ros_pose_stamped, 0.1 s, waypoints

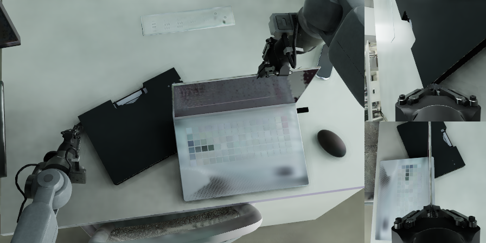R 644 -286 293, 7 26 -96, 100 -2 7, 5. L 714 188 14, 80 -23 -55, -53 15 -84, 0. Camera 177 -24 1247, 37 -6 -93, -16 -99 0
right_pose: {position: {x: 0.6439, y: -0.2857, z: 0.2929}, orientation: {x: -0.704, y: -0.697, z: -0.117, w: 0.069}}
right_gripper: {position: 0.0046}
left_pose: {position: {x: 0.7144, y: 0.1883, z: 0.0141}, orientation: {x: -0.530, y: 0.702, z: -0.380, w: 0.286}}
left_gripper: {position: 0.0000}

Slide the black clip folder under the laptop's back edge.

right_pose: {position: {x: 0.6440, y: -0.2856, z: 0.2935}, orientation: {x: -0.703, y: -0.698, z: -0.119, w: 0.069}}
right_gripper: {position: 0.0000}
left_pose: {position: {x: 0.7375, y: 0.1592, z: 0.0155}, orientation: {x: -0.534, y: 0.696, z: -0.382, w: 0.291}}
